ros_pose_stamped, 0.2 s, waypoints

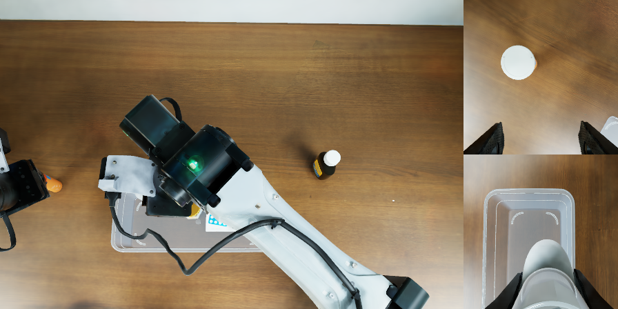R 262 130 212, -4 46 -89, 100 4 -2, 33. L 272 364 191, 32 17 -93, 45 -89 -1, 54. Camera 152 -1 790, 29 1 -96, 2 -100 0
right_pose: {position: {x: 0.2616, y: 0.1297, z: 0.2124}, orientation: {x: -0.676, y: -0.699, z: -0.156, w: 0.177}}
right_gripper: {position: 0.0334}
left_pose: {position: {x: 0.2717, y: 0.3636, z: 0.1913}, orientation: {x: -0.956, y: -0.226, z: -0.178, w: 0.049}}
left_gripper: {position: 0.0539}

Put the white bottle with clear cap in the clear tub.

right_pose: {position: {x: 0.2301, y: 0.1662, z: 0.2310}, orientation: {x: -0.641, y: -0.724, z: -0.170, w: 0.190}}
right_gripper: {position: 0.0230}
left_pose: {position: {x: 0.2810, y: 0.3895, z: 0.1968}, orientation: {x: -0.951, y: -0.233, z: -0.197, w: 0.053}}
left_gripper: {position: 0.0538}
